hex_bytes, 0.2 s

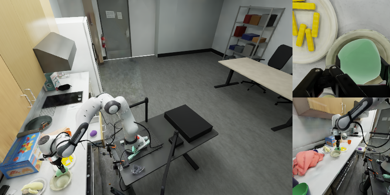R -642 1078 580, 0 100 0, 75 0 -66, 58. Camera 1377, 0 58 82, 100 0 0

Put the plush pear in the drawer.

8127E58018057FA804CC0
